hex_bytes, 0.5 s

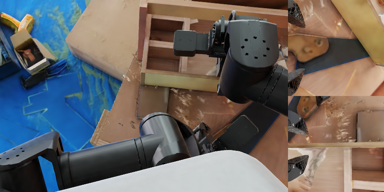R 199 828 303, 6 100 0, 11 0 99, 48. L 208 896 149, 41 85 33, 63 0 -78, 91. Camera 922, 0 95 30, 100 0 0

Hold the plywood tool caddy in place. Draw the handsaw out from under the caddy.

80680286C7F3816803BDD80A7FA85C7FD8157FD304
